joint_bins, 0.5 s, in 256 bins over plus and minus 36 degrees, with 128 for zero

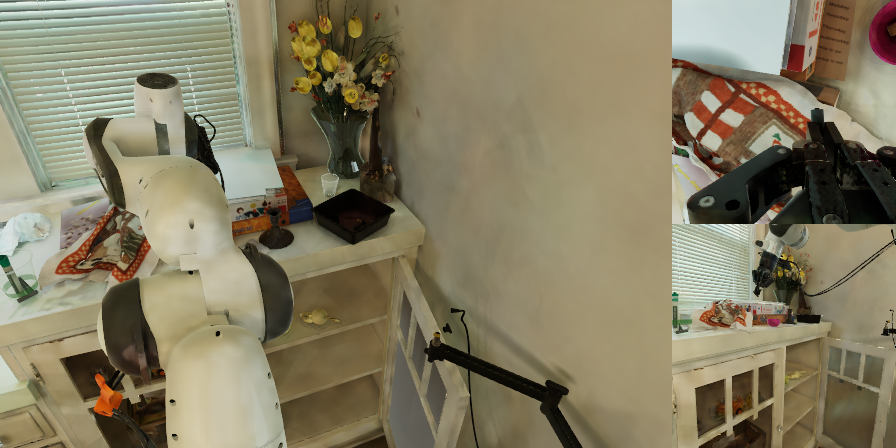R joints -18 40 9 -54 1 115 -91, 817 -161 164, 36 5 -93, -92 18 -34, 9. Camera -123 -2 718, 67 -46 -58, -57 -82 0

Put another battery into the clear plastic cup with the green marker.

170 134 129 137 154 132 190 1
